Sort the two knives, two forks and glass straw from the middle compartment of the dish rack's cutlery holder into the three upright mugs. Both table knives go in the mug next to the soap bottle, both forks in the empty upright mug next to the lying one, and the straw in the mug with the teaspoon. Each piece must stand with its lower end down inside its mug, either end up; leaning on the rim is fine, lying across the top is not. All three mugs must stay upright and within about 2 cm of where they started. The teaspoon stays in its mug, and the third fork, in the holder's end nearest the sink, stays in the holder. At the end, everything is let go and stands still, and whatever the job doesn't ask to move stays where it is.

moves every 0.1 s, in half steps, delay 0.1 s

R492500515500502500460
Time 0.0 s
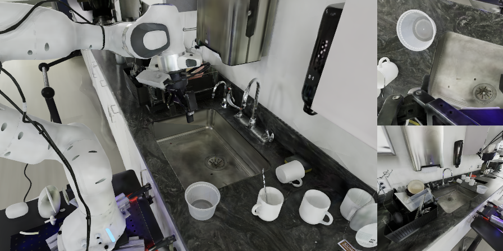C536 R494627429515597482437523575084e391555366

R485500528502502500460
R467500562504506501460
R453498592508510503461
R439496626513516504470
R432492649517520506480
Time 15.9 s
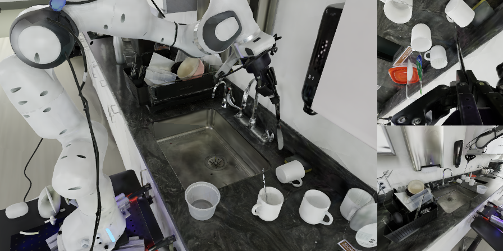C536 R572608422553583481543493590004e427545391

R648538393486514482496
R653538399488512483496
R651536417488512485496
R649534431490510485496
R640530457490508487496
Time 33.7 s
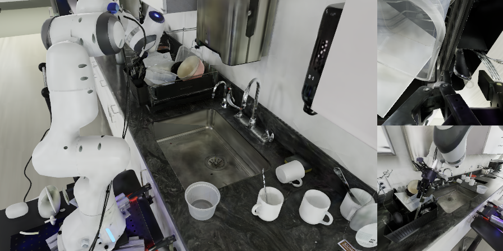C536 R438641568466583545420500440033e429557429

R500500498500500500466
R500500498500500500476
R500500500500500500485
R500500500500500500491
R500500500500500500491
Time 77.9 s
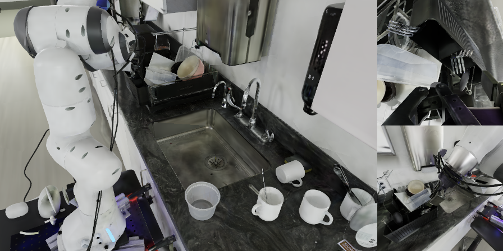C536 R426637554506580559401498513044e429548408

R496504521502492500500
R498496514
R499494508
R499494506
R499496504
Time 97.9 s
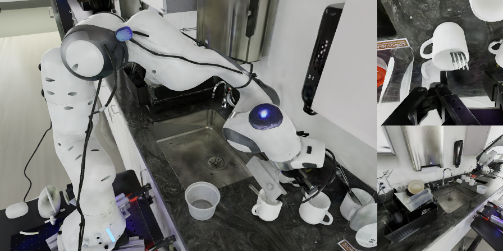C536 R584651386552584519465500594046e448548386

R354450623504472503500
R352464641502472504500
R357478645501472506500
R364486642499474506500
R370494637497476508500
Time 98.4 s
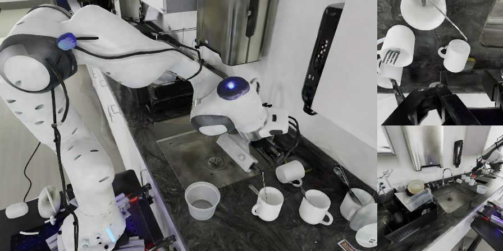C536 R563644409546584529450498586046e429545374

R376496634495476509500
R377496632495478509500
R381496632495478509500
R381496632495480509500
R382496636495480509500
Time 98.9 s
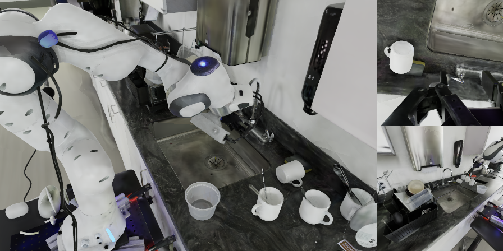C536 R539642440537586535434498575046e417546372

R380494636495480509500
R380494636495480507500
R381492634495480507500
R381492632495480507500
R379492630495482507500
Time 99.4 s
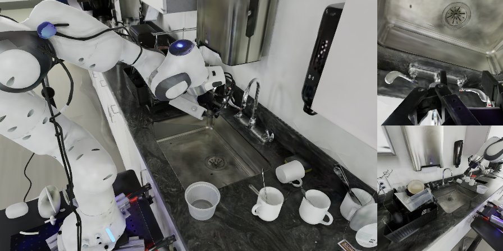C536 R517640467530587539423498564046e413546372

R379488632495482507500
R379484632497482504500
R379484634497482504500
R379486634497484504500
R380490636497484504500
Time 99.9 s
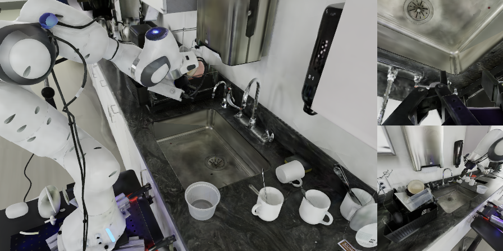C536 R495638488525587542415499553046e412546373

R378492636497484504500
R376492636497484504500
R374494635499484504500
R372494635498484502500
R369496633498484500500
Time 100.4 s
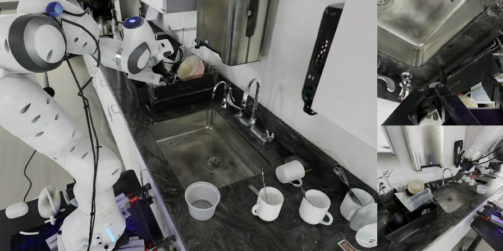C536 R470635511520587546409499541046e413546379

R367496633500484500500
R365500632502484500500
R365502632504484500500
R374508624506486499500
R385512617506486499500
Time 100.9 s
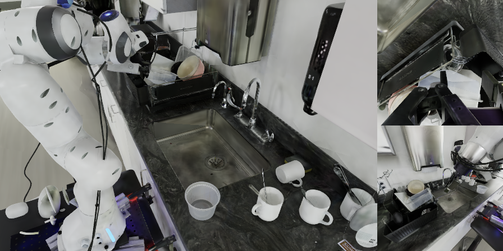C536 R443634531516586549404502528046e416545389

R404518607506488501500
R419522599506490501500
R440528588504492503500
R455532580504492503500
R474532568503496506500
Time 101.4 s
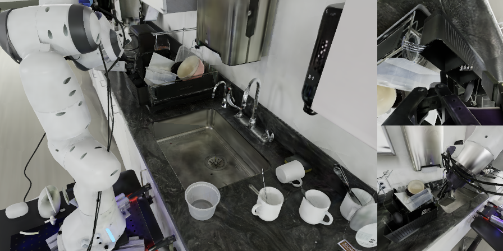C536 R424637546514584553402506517046e424546402

R489528556503498506500
R495520543
R498510532
R501504524
R500500520
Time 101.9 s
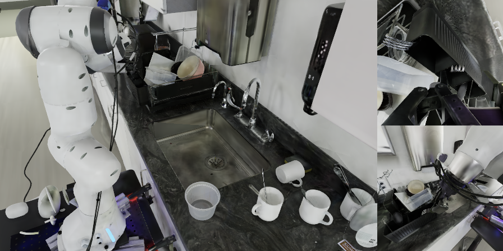C536 R422641550512584553401504515046e429548409

R502500518
R502500516
R502502514
R501504510
R501502506
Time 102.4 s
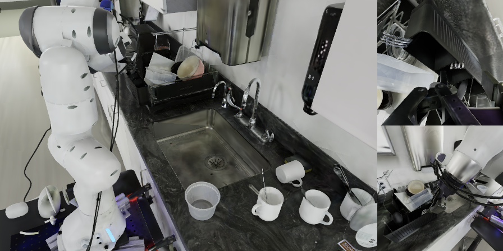C536 R422641552512583554401503516046e430548410

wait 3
R501498496
R501500496
R501500496
R501500496
R501500496
R501500496
R501500496
R501500496
R501500496
R501500496
R501500496
R501500496
R501500496
R502502502
R505506507
R505508511
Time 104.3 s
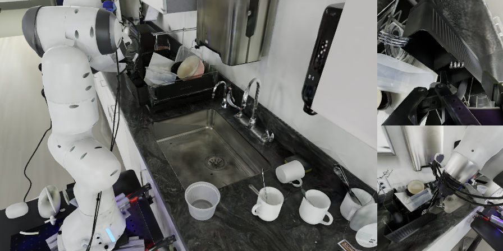C536 R422641553511583554401503516046e431548411

R506512513
R504518516
R500520518
R498522520
R497522525
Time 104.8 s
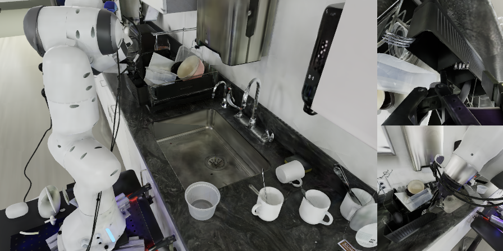C536 R424642553513583554402505517046e432549412

R495520525
R494520529
R492520531
R490518531
R490520530
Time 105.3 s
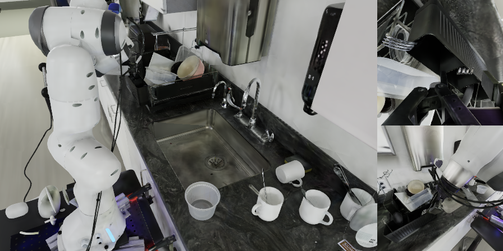C536 R425645554514583553402505517046e434550414

R492522529
R491522527
R491522527
R492524529
R490522530
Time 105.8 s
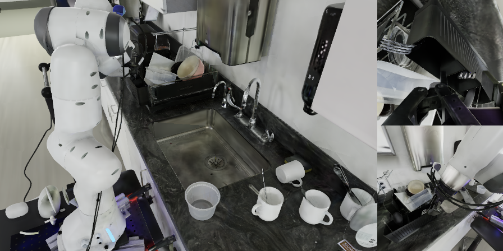C536 R426648555514584553402506517046e435551416

R490522530
R490524530503498506500
R489520528503498506500
R487516526503498506500
R487510526503498506500
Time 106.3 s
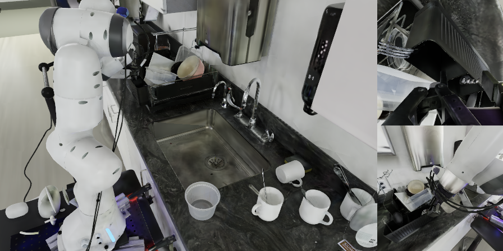C536 R426651556514584553402506518046e436552418

R487508524503498506500
R487506524503498506500
R489508522503498506500
R488508520
R494508515
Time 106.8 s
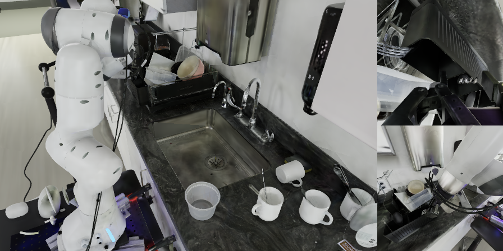C536 R425651558513583554402504517046e437552420

R497504508
hold
hold
R500496498
R500496496
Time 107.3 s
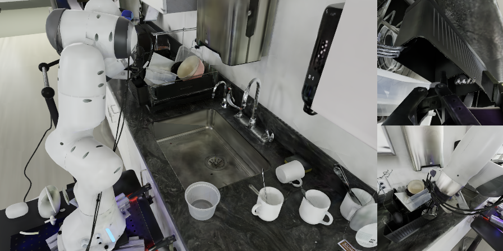C536 R424652560511583554401503517046e438554421

R501498496
R501498496
R501498496
R501498496
R501498496
R501498496
R501498496
R501498496
R501498496
R501500496
R501500494
R501502494
R501502494
R501502496
hold
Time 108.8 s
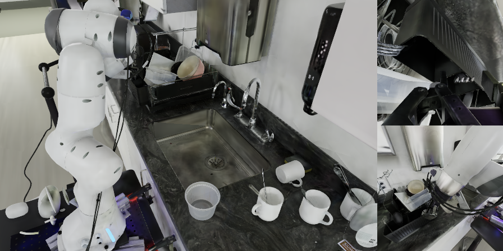C536 R424652559512583554401503517046e438553421

R502500500498500500460
R502500500498500500460
R502500500498500500460
R502500500498500500467
R502500500500500500477
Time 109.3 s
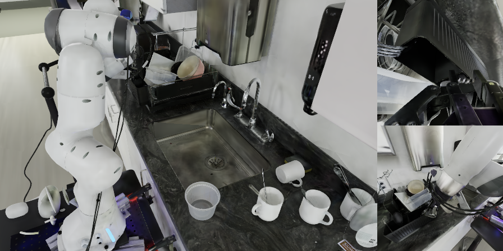C536 R425652559512583554401503517023e438553421

R502500500500500500477
R502500500500500500477
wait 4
R501486490494500501490
R499472478490500499490
R497440462490498499490
R490414449494498499490
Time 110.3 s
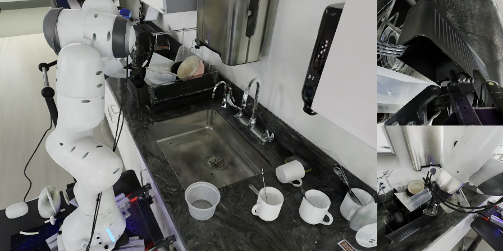C536 R425649557511585551402503517022e435552417

R488396439
R487388429
R491394431499498494490
R494402434501498494490
R497420444501498494490
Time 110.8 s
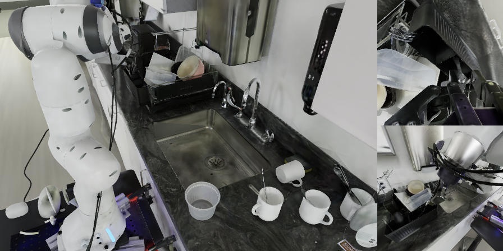C536 R423630548510586550401502517022e425547403

R496432454
R500450466
R499462476
R496476486
R495488495
